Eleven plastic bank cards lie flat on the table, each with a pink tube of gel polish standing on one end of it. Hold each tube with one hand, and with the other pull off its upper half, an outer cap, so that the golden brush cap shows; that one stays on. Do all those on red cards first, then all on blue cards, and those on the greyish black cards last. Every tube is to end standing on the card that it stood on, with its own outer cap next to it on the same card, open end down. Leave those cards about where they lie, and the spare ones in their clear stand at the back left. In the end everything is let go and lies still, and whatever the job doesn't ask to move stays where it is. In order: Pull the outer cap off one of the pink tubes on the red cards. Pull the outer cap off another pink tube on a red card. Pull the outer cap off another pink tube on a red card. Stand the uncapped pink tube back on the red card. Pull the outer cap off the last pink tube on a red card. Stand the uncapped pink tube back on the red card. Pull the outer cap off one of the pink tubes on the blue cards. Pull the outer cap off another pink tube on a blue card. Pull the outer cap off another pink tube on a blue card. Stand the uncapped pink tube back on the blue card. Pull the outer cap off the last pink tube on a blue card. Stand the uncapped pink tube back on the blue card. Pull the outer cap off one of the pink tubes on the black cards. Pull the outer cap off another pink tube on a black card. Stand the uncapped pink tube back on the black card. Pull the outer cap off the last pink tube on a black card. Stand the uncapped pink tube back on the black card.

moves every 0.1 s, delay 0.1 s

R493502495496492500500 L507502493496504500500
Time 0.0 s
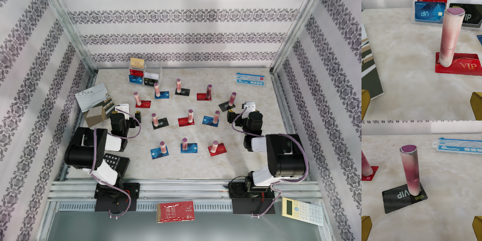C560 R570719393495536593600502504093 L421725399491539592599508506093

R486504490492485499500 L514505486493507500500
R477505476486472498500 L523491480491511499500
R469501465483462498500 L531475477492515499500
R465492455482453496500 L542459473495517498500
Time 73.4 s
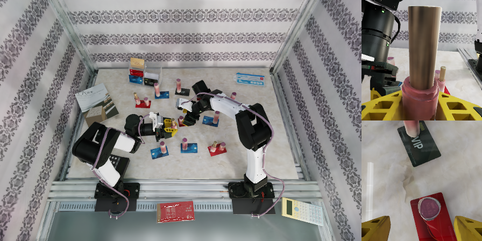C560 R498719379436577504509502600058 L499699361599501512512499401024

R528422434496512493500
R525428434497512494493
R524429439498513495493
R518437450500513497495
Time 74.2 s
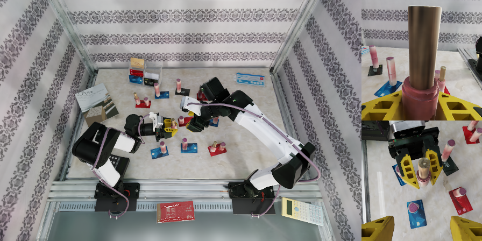C560 R501678349435575513519499598051 L499699361599501512512499401024

R480511510502504500500
R491502509503504501500
R496496507504504501500
R497496505504504501500
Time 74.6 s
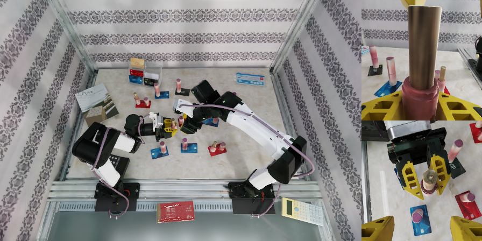C560 R496682350437577511519502598051 L499699361599501512512499401024

R497496505504504501500
R497496505504504501500
R497496505504504501500
R498496504504503501500
R500497504503502501500
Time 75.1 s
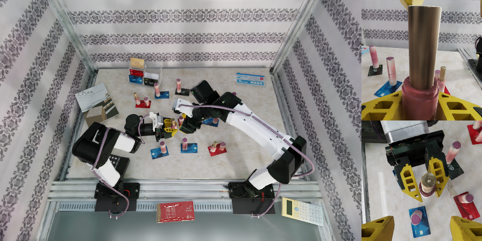C560 R495682350437576513520501598051 L499699361599501512512499401024

R501497502
R501496500
R501496499
R501496499
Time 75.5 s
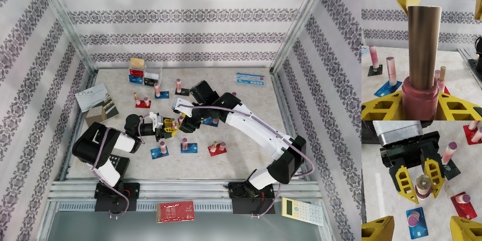C560 R495682351437576515522499598051 L499699361599501512512499401024

R501496498
R501496498
R501497499
hold
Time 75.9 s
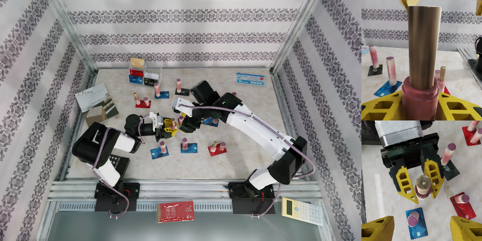C560 R495681351436576516522498597051 L499699361599501512512498401024

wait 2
R492505503500501500500
R484510507501502500500
R473515511501502501500
R465521514
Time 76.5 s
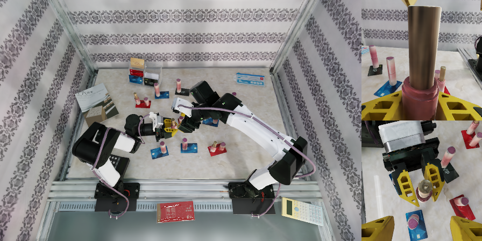C560 R493680351435574517522497598051 L499699361599501512512498401024

R471526512499501499500
R480523508498501498500
R489512506
R493509505
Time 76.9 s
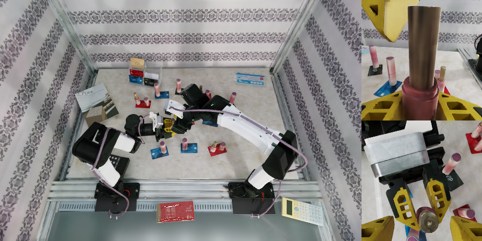C560 R486686353435575516521498598051 L499699361599501512512498401024

R494510505
R495510505
R495511504
R496509504
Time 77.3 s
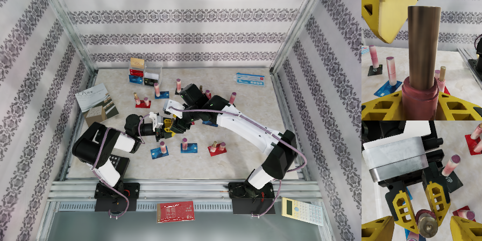C560 R485686353435575516522498598051 L499699361599501512512498401024

R498504503500500499460
R499500502500500500460
R499498501500500500469
R499498500500499501486
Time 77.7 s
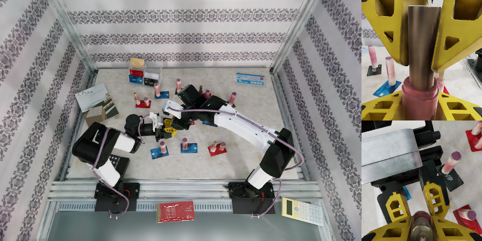C560 R485689354437576516523498597015 L499699360599501511511498401024

R499498500500499501487
R499498500500499501487
R499498500500499501487
R499498500 L500499501500500500535
R499498500 L500499501500500500535
R499498499 L500499501500500500528
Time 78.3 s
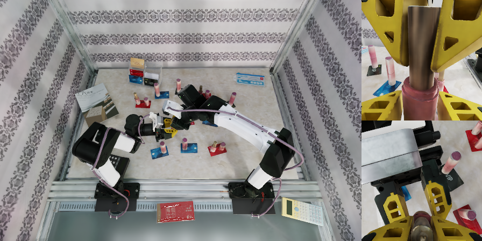C560 R485689354437576516523498597014 L499699360599501511511498401042

R499497499
R499496499 L491498496501502500500
R499496499 L483496490503504500500
R510496494500498501490 L470503487499505502500
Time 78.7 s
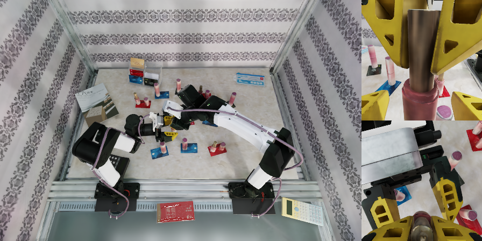C560 R485689354437576516522499597014 L498699360599501511511498401057

R520495490499496502490 L461508484497506505500
R532500492499493501490 L467508487497506509500
R543505496499491500490 L477508489498505512500
R541515521500488500490 L486509489498505515500
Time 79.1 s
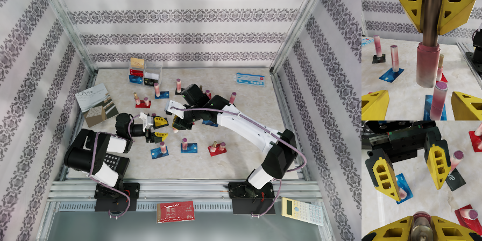C560 R488688354434574513519500598014 L487701360599507512513496401057

R535526540500486499490 L488511491498504517500
R530538555499486499490 L486516487497506520500
R526545561499486499490 L484520483496507523500
R520544553501489500490 L481522478495511528500
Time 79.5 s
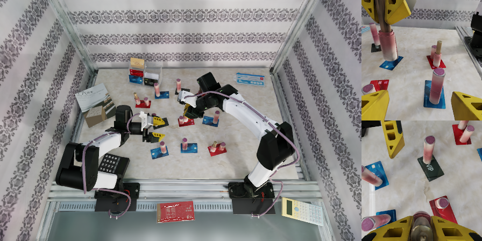C560 R500695372433573511514498599014 L484703359597522509509499400057

R514541545504491501490 L477522474495515533500
R507545520502494501490 L468521471495523539500
R503551506500497501490 L459520468496531543500
R503545492496498500490 L456515470500537542500
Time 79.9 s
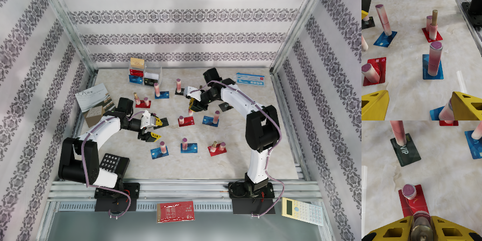C560 R505709387433574509510496599014 L479708358587549500498503400057

R505541485493498498490 L456511472503542540500
R500524489495498498490 L462508477502538526500
R497511493498499497490 L467506483500533514500
R498508494 L491512483498520505500
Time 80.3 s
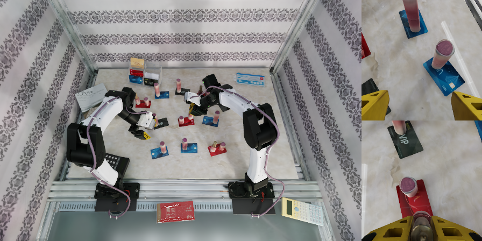C560 R506718387433574508509498600014 L468713357561577481464506407057

R499508494498499497490 L513516482497510500500
R500508494498500497490 L518514478495504499500
R501509494498500497490 L517512478494503499500
R502515495497500497490 L509503487496500499500
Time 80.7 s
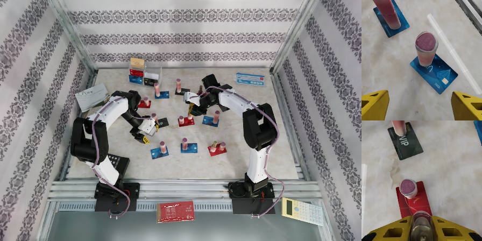C560 R505717387433574508509497600014 L469719352555578472451504413057

R502521494497500497490 L505498492496498499500
R502521494497500497490 L503496493496498499500
R503519493497500497490 L503496492496498499500
R504516492496500497490 L503495492496498499500
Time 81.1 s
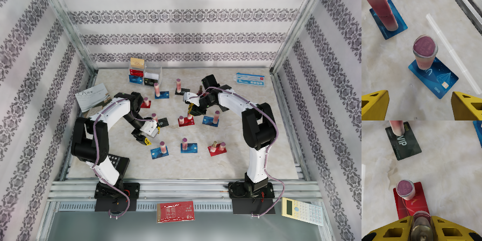C560 R504719387433573509508496600014 L470720351555579472450504413057

R504515491496500497490 L503495492496498499500
R504515491496500497490 L502495492496499498500
R504515491496500497490 L502495493497499498500
R503513492496500497490 L502495494497499498500
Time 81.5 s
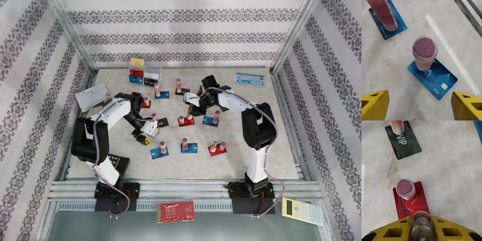C560 R505720387433574508508497600014 L470721351555579471451503413057

R502508495498500498490 L501495494
R502504497 L501496496
R502502498 L500498497
hold
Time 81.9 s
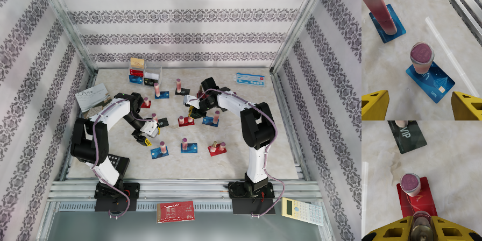C560 R505723385434575506508499600014 L471719349556577471452502412057

hold
hold
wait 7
R500498500500500500540
R500498500500500500540
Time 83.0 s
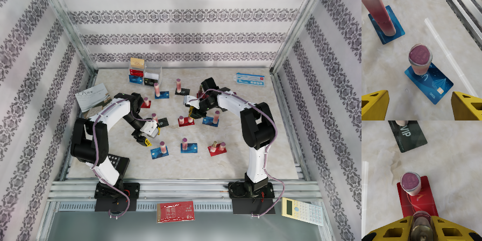C560 R505723385435575506508499600019 L471719349557577470452501412057

R500498500500500500534
R500498500500500500507
hold
hold
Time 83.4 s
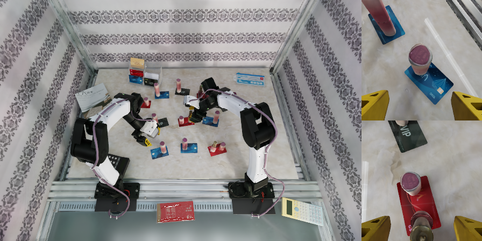C560 R505723385435575506508499600058 L471719349557577470452501412057

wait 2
R505484499
R509470498
R512450497500502502500
R512432496502503505500
R502433487505514511500
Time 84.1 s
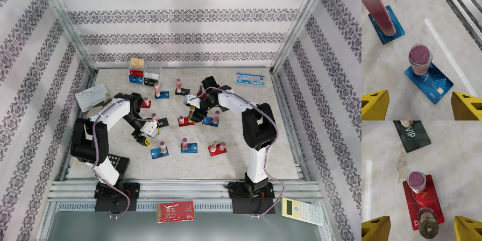C560 R507718384435576505508501600058 L471719349557577470452501412057

R491443475507523516500
R483460456506530521500
R475467451507534524500
R476470454510537528500
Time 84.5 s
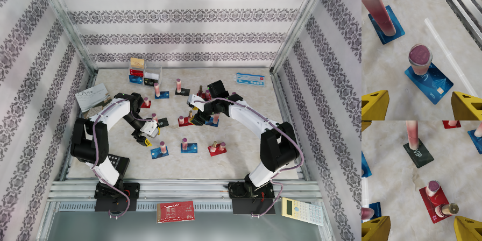C560 R506705370430569520526497597058 L471719349557577470452501412057

R479467460512540531500
R483465463515542535500
R485463464516543539500
R483477467516541540500
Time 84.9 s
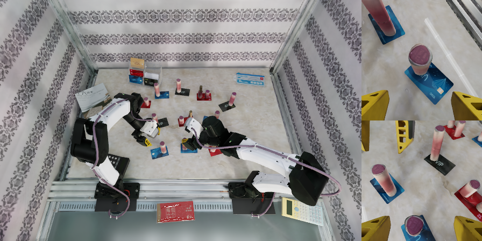C560 R498705345427553543548496587058 L471719349557577470452501412057

R481491471514539541500
R477508484511530534500
R475515493508522529500
R467509511506513524500
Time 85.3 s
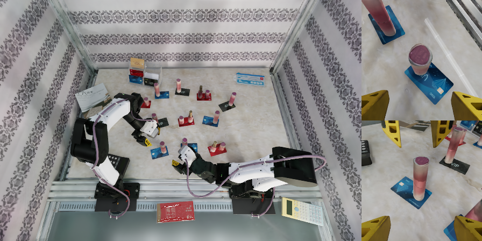C560 R488717328430535561563492577058 L471719349557577470452501412057

R458502522503505520500
R467494524502504516500
R478492521501504513500
R490490511501503509500
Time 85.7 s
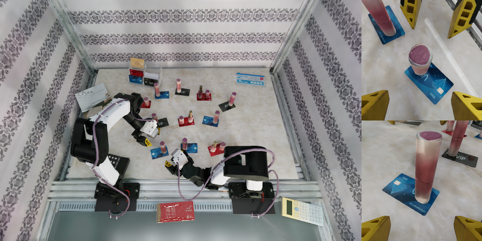C560 R481728333433531567569493572058 L471719349557577470452501412057

R493492506501502507500
R493489505501501507500
R493488505501501507500
R493488505501501507500
R493488505501501507500
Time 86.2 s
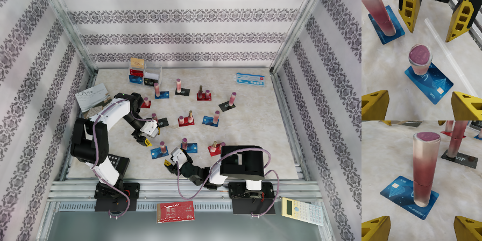C560 R480728333433530568569494572058 L471719349557577470452501412057

R494490504501501507500
R496492503501501505500
R498495501501501503500
R499497501
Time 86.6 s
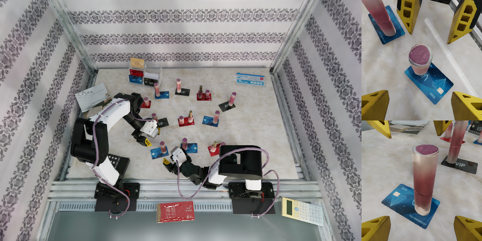C560 R479726334432526568570497571058 L471719349557577470452501412057

hold
hold
R501501501
hold
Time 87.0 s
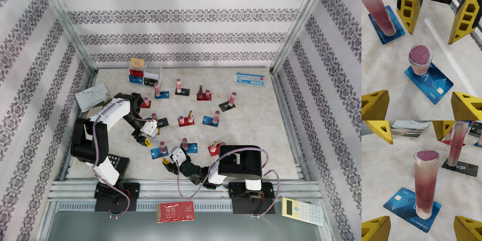C560 R478725334431525568570498571058 L471719349557577470452501412057

hold
R502502501
R502502501
R502501500
R501501500
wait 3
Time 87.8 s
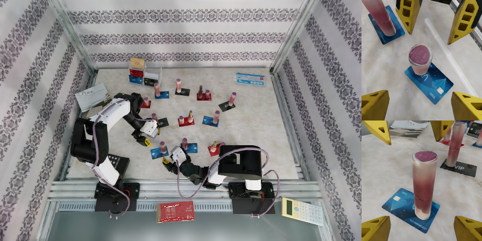C560 R478725335432524569571498571058 L471719349557577470452501412057

R497504503 L507504496
R493506506500499500500 L513507493501500499500
R485511513 L523514488
R480514519 L530516487
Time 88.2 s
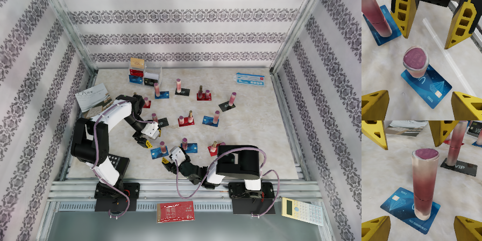C560 R477728337434526570572496569058 L473723345555577467450499413057

R477512519499497503500 L528511493503498498500
R477510515499496503500 L523504501504497497500
R482504508499495504500 L515498508504496497500
R486501503500495503500 L510495507503497497500
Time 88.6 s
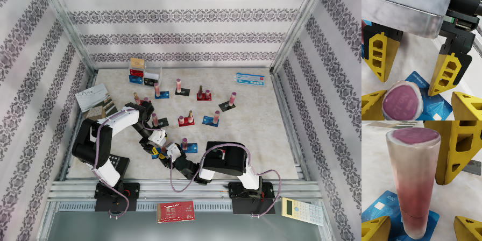C560 R473733343435527571573495568058 L478728342553578467449498414057

R491498499500496503500 L508494505502498497500
R493497498500496503500 L507494503501498497500
R494496498499496503500 L507494503501499497500
R495497498499496503500 L506494502501499497500
